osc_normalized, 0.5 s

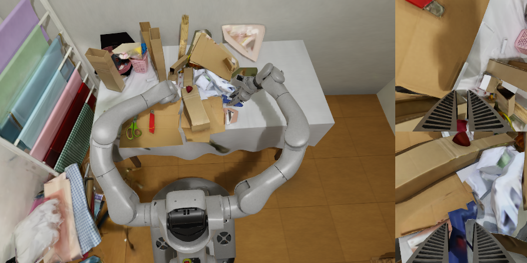R 614 -273 73, 23 41 -88, 92 -40 5, 47. L 669 49 94, 57 -5 -82, 78 34 52, 20. Camera -147 -30 1165, 47 -3 -88, -8 -100 -1

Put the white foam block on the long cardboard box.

[0.000, 0.000, 0.000, 0.000, 0.000, 0.000, 0.85, -0.009, 0.093, -0.068, 0.320, 0.065, -0.466, 0.68]
